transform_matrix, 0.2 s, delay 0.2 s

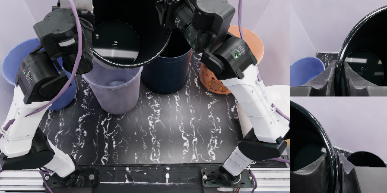R 342 -29 564, 90 44 5, 44 -89 -7, 14. L 274 177 585, 99 15 3, 15 -98 -12, 13. Camera -182 14 958, 51 0 -86, 1 -100 0
right matrix: -0.014 0.442 0.897 0.342 -0.089 -0.894 0.439 -0.029 0.996 -0.073 0.052 0.564; gripper: 0.014
left matrix: -0.008 0.152 0.988 0.274 -0.127 -0.981 0.150 0.177 0.992 -0.124 0.027 0.585; gripper: 0.013

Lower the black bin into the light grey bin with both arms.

right matrix: -0.027 0.440 0.898 0.337 -0.096 -0.895 0.436 -0.031 0.995 -0.074 0.066 0.572; gripper: 0.000
left matrix: -0.032 0.117 0.993 0.273 -0.096 -0.989 0.114 0.175 0.995 -0.092 0.043 0.592; gripper: 0.000
